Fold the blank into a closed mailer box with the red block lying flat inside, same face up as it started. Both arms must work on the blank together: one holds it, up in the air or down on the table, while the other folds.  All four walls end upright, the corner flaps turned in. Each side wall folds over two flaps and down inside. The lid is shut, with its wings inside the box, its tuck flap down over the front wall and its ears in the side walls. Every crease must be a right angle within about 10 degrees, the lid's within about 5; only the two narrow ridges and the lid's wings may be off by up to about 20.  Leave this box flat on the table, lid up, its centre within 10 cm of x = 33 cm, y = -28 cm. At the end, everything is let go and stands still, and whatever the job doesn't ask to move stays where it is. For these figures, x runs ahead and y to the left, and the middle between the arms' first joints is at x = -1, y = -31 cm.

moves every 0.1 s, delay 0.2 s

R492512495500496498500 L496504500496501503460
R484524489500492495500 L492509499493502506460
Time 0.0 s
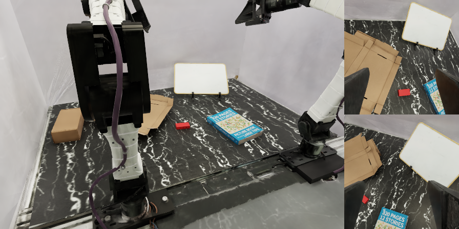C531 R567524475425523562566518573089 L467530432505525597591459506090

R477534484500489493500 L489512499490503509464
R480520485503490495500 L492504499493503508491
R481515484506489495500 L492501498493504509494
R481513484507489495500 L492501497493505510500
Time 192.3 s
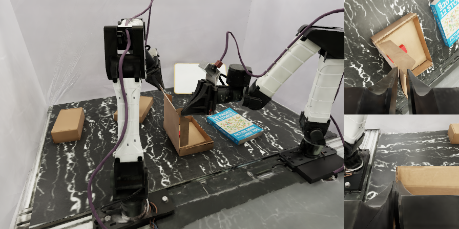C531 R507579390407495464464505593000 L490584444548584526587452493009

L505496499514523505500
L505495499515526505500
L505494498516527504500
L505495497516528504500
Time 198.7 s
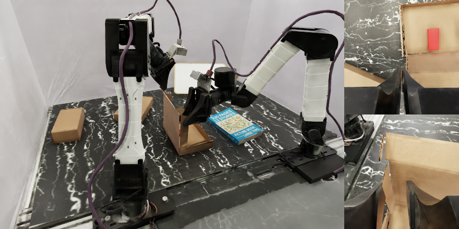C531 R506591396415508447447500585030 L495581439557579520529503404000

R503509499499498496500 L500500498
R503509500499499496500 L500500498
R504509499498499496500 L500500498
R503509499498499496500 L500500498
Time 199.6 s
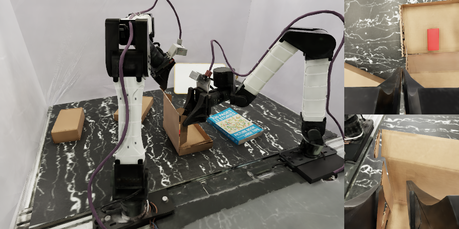C531 R506592396416509447447501585030 L495581439557579520529503404000

R501501499
hold
hold
hold
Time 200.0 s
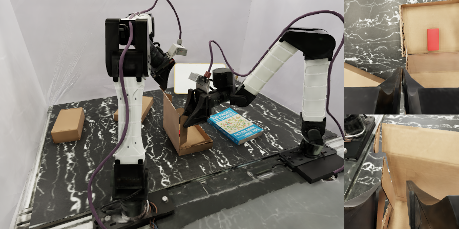C531 R507594396416510446446503584030 L495581439557579520529503404000

hold
R500499500500500501525 L500499500500500500534
R500499500500500501525 L500499500500500500534
R500499500500500500519 L500499500500500499528
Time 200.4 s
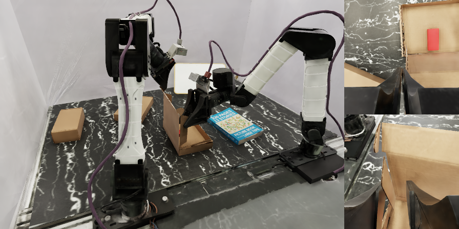C531 R507594396416511446446503584033 L495582439557580519529503404003

L501498503
L501498504
L501498504
L501498504
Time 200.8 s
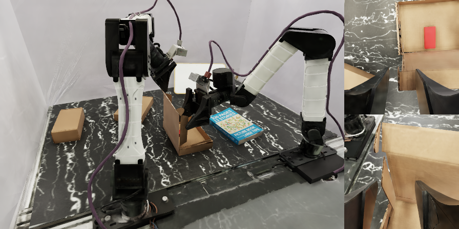C531 R507594396416511446446503584054 L494582438557580518529501404034

R506499504500500501515 L499491503
R512499507500500500515 L497484502
R524500514500500500530 L494480501503497495500
R534502518500500500520 L492480500503494490500
R540506521502502498514 L490485497501491486500
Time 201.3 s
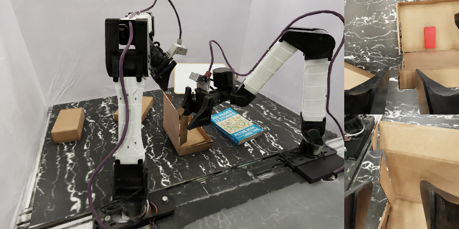C531 R508594398416510446446503584071 L494580438557580519529502404034

R540508523504505495500 L489482496502489484500
R528507513504503495500 L494481499504491487500
R527511511504504493500 L487484493507493486500
R528517512503505491500 L478488488508493485500
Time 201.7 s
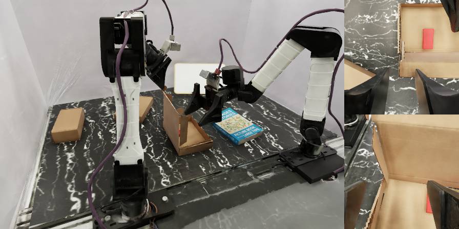C531 R517594407413512452451502587088 L491578437562575523536498407034

R528519512502506490500 L474492486507493486500
R527520515501506490500 L475497483510493486466
R522521513501504490500 L484503479512496487466
R522524514501504490500 L489511471512497487478
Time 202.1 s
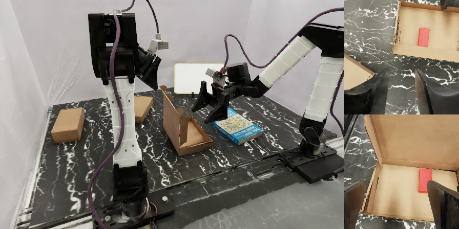C531 R523596413411519457457500590088 L483577432567568531546495411028

R524526519502504489500 L493502484496485482500
R524525523503505489500 L494495498479473477500
R525525527504505488500 L499491508463464472500
R524524529504505488500 L501494508452459467500
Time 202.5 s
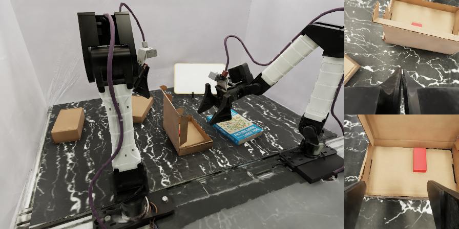C531 R529602419411527463462502592088 L479581422571560538554488417000

R518520519502503490500 L501495508446456465500
R512517508500501492500 L500495507443454465500
R507512498499499494500 L499494506442453465500
R504508497499499496500 L500492506441453464500
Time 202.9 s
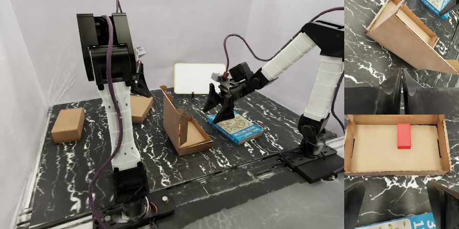C531 R535606428412535469467500595088 L480581422572558539570444455000

R502505498 L504502499458464472500
R501504498 L509513492474475479500
R501504498 L512522485488485486500
R500502499 L511516486498490492500
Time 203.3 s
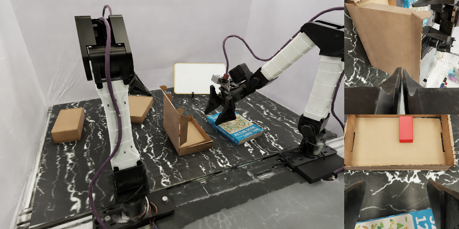C531 R536608428413538469467502594088 L480582422572558539556419518000

L507505493506493496500
L503499500508496497500
L502500501507497497500
L502502501506498497500
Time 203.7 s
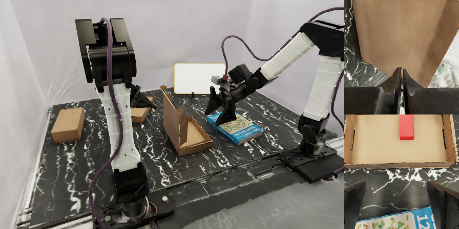C531 R537609428413539469467503594088 L484589415572557540547418532000

L503504498505498497500
L503501497505498498500
L503499499505498498500
L502499499505499498500
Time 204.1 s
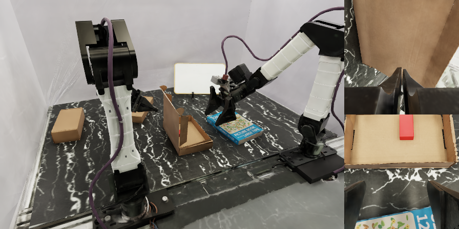C531 R537609428413539469467503594088 L485592414572555542545417532000

L502501498505499498500
L502501499504499498500
L501499500504499498500
L500495502505499498500
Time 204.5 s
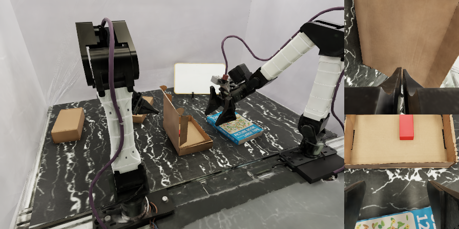C531 R537609428413539469467503594088 L486594412571554544544416532000

L500495503505500498500
L500495502504500498500
L500495502503500498500
L500496501503500498500
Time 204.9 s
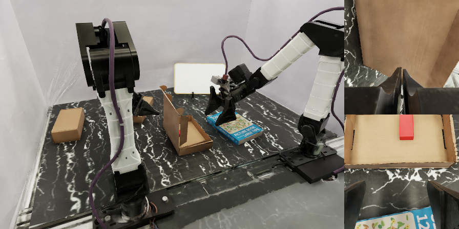C531 R537609428413539469467503594088 L486594412571554545544416531000

L500497500
hold
hold
hold
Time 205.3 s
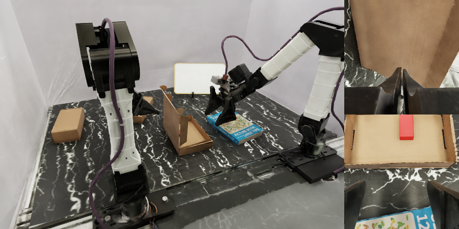C531 R537609428413539469467503594088 L487593413572551546542414529000

hold
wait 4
R496508498
R493516497501499498500
R490523496 L508500502
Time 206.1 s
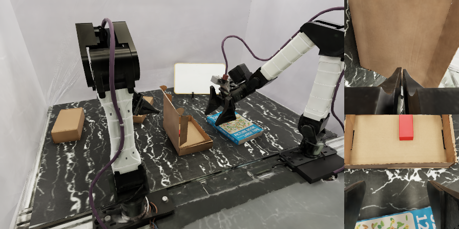C531 R536609428413539469467502594088 L487593413572551547542414528000

R490527496501500496500 L516500504
R491521498501501497500 L522499506
R491515499 L526498509
R492510499 L524499512
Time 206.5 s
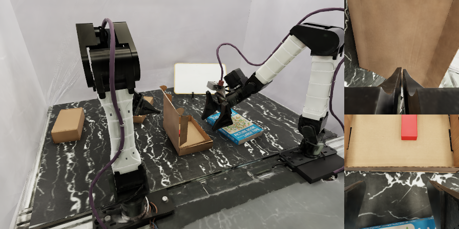C531 R533615426415541466464502593088 L488593413573550547541414529000

R491508499 L521501513499498503500
R494506500 L520504513499497503500
R497504501 L520505514499497503500
R500502502 L520507514500497503500
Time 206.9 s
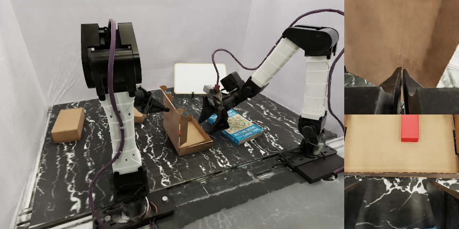C531 R530618425415542467464502593088 L496592414574549545541413528000

R501502502 L520507515500497503500
R502502501 L520509515500497503500
R502503501 L520511515500497503500
R502503500 L520514516500497503500
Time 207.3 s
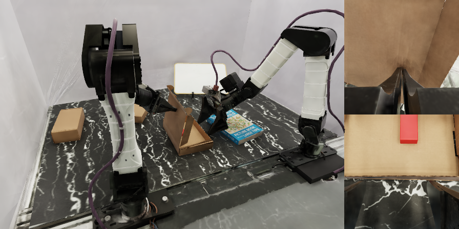C531 R529618425415541467464501593088 L503592416575549545541413528000

R502503500 L519517516500496503500
R502503499 L518521516499496503500
R502503499 L517523516499496503500
R502503498 L516525516499496503500
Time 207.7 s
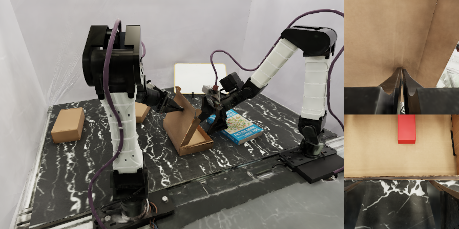C531 R529618426415542468466501594088 L509594418575549545541413527000

R502502498 L516526516500496503500
R502502498 L514525514500496503500
R502502498 L512524514500496503500
R502502498 L510521513501497503500
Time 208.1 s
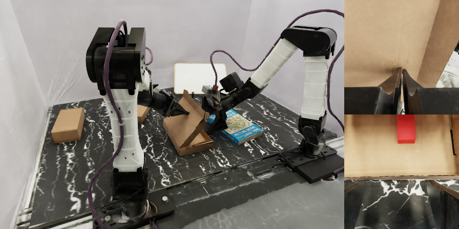C531 R529618426415542468466502594088 L514599420575550544541413528000

L508520513501497503500
R508497503 L507520511501497504500
R515494506 L507520510500497503500
R522491508 L508524509496497510500
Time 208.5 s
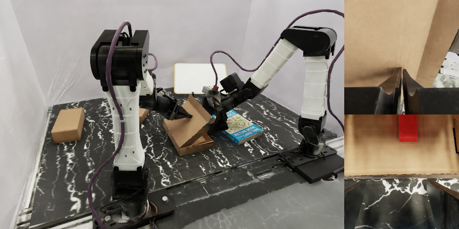C531 R530619425415542468466502594088 L517603421574550545541413528000

R526486508 L509528510491497517500
R521479504502498500500 L508530510492497516500
R514476499502496498500 L505528512495498513500
R508478496502496497500 L501526509498497509500
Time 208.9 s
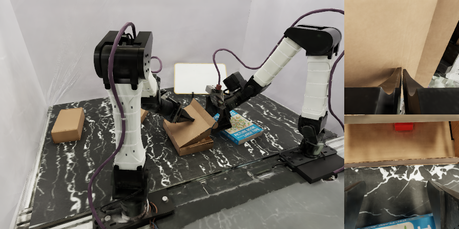C531 R535618428415544471469503595088 L520607422572555543545417532000

R505478499502496497500 L500524508499498507500
R503480502503497497500 L501519508500498506500
R503481503503498497500 L502517508501499505500
R503481504504499497500 L502517508502499505500
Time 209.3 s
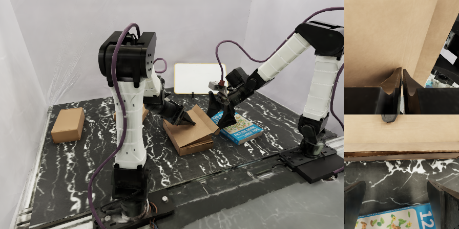C531 R538614428417547469467505594088 L520612422568561541549421536000

R502482504504499498500 L503516507502499504500
R501484504504499499500 L503515507502499504500
R499486504504499500500 L503515506502499504500
R498487504504499501500 L503516505501499504500
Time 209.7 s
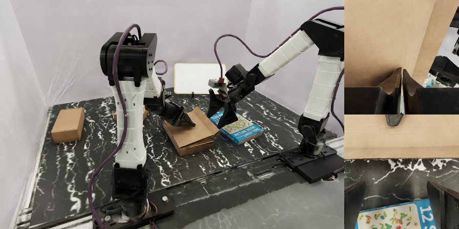C531 R539612428419551469467506594088 L520614423568561541550421536000

R498487504504498502500 L503516504501499504500
R497486504504498503500 L503515504500499504500
R496487504504498503500 L502514504500499504500
R498491502502499502500 L502513504500499504500
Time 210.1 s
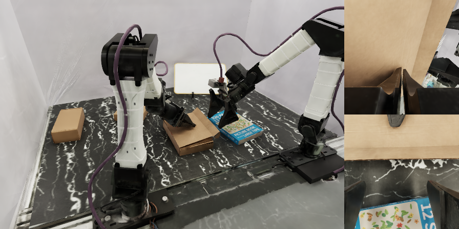C531 R539611428420552469467506594088 L521615424568561542550421535000

R499497500 L502513504500499504500
L502512504500499504500
L502511504500499504500
L500506504501499503500
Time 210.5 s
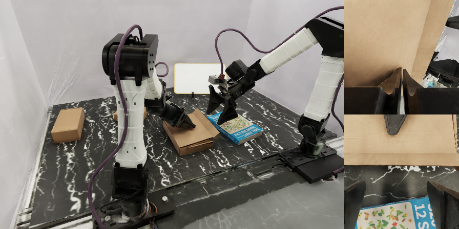C531 R539609429420551470466502594088 L521616424567561541550421535000

L499501504
L499499504
L499500503
L499500502
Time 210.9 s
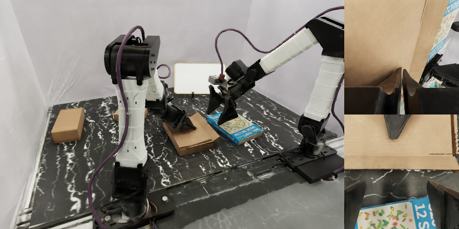C531 R539609429420551470466502594088 L521618424566563541552422536000

L499499502
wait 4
R491500497 L500501501
R482500494 L500502500
R477503492 L500503500
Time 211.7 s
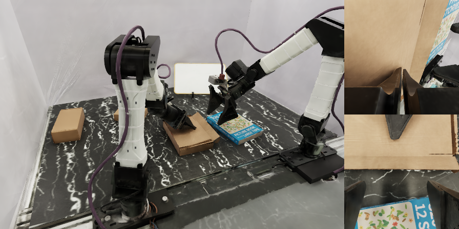C531 R539609429420551470466502594088 L521618424565563542553423535000

R476506493 L500504500
R484512501501503499500 L500503500
R491516506502504499500 L500503499
R497514508502504499500 L500504499
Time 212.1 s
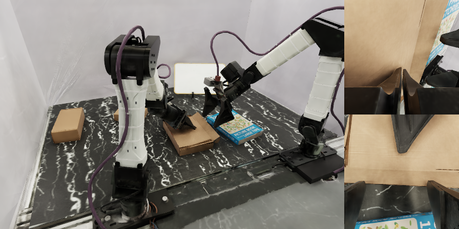C531 R533609424420550466463504593088 L521618425565563542553422535000

R501514506502504499500 L500503499
R505514505502504498500 L500503499
R507517503501504497500 L500503498
R508520503500504496500 L500503498
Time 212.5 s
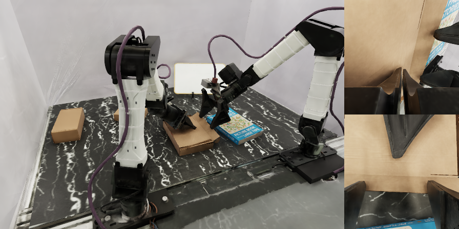C531 R531611426419549467463501593088 L521618425565563543552422534000

R507520503500504496500 L499503498
R507520503500503496500 L499503498
R506518502500503497500 L499503498
R506518502500503497500 L499503498
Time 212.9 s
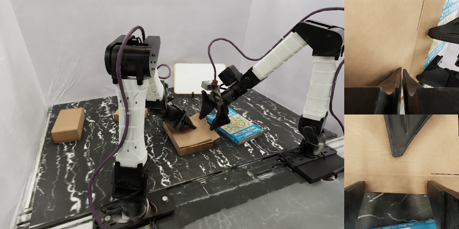C531 R531613426419549467463502593088 L521618425565562543552422534000

R505517501501503497500 L499503498
R505516501501503497500 L499503498
R505514501500503497500 L499503498
R506513502500504497500 L499503498
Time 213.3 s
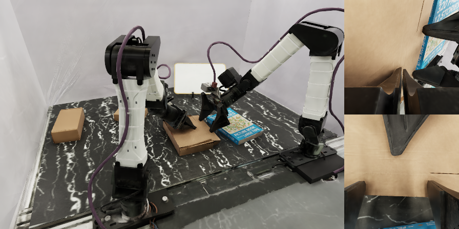C531 R531615426419549467463501593088 L521618425565562543552422534000

R506513501500504496500 L500503498
R507512501500504496500 L500502498
R507512501500504496500 L499502497
R507512501500504496500 L500502497
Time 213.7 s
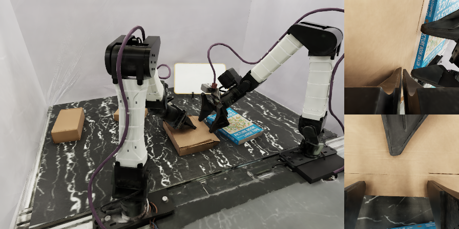C531 R530616426419548467463501593088 L522618425566562543552422534000

R506511501499503496500 L500502497
R504507501500502497500 L500502497
R502504501 L500502497
R502504501 L500502497
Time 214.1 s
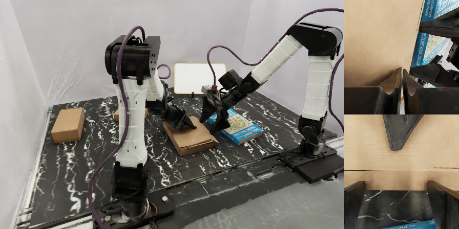C531 R532618426419550469465501594088 L522618425566562543552422534000

R502504500 L500502497
R502503500 L500502497
R502503499 L500502497
R502502499 L500502497
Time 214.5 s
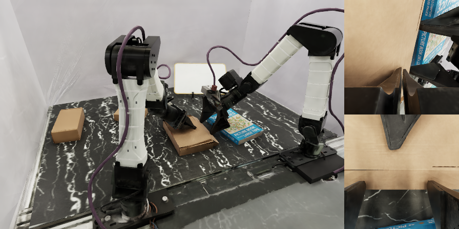C531 R532618426419551470466501594088 L522618425566562543552422534000

R502502498 L500502497
R502502498 L500502497
R501502498 L500502497
R501502498 L500502497
R501502498 L500502498
R501502498 L500502498
R501501498 L500502498
R501501498 L500502498
R501503499 L500502498
R501504498 L500502498
R500505498 L500502498
R499506498 L500502498
R499506498 L500501498
R498507498
R498507497
R497507497
R498507497
R498507497
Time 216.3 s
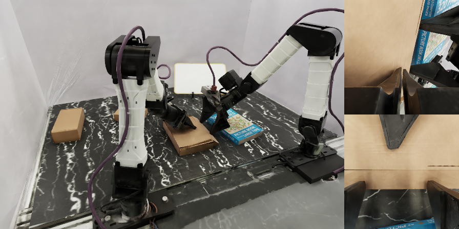C531 R532619427419551470466501594087 L522618425566562543552422534000

R498507497
R498507497
R498508497
R498508497
R498507497
R498507497
R498507497
R498507497
R498507497
R498508497
R498507497
R498505497
R497503497
R496502497
R494502496
R493502496
R492503495
R491503495
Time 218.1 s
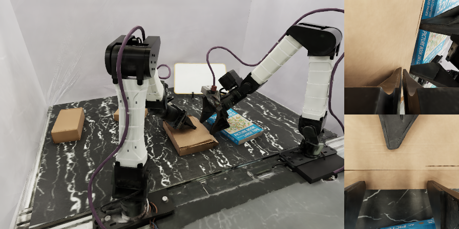C531 R532618427419551471466501594087 L522618425566562543552422534000

R491503495
R491503495
R491503494
R491503494
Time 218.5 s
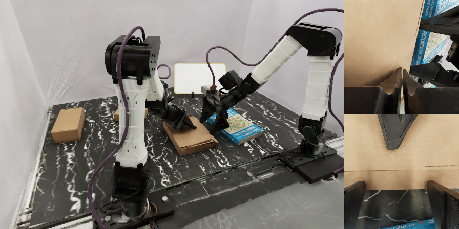C531 R531618427419550471467502594087 L522618425566562543552422534000

R491503494
R491503494
R491503494
R491503494
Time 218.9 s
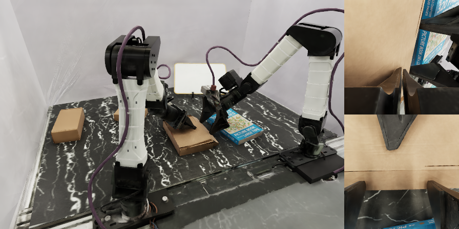C531 R531618427419550471468502595087 L522618425566562543552422534000

R491503494
R491503494
R491503494
R491503494
R491503494
R491503494
R499502497 L499493499
R507500500 L498484498
R511501501502498497500 L484482493
R514501503503498494500 L470481489
R515500502502499492500 L463480490
R513500502501499493500 L456481491505500499500
R504493507504498499500 L456481492508502499500
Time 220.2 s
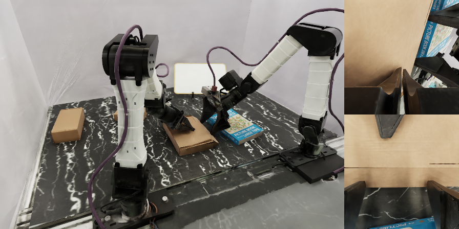C531 R534620426421553470466503594087 L518618421564566539553425540000

R499490511506499503500 L455481493509503499500
R498490511505499503500 L468481498510503500500
R497490510505500503500 L468483498511504500500
R496491510504500503500 L469485499512504501500
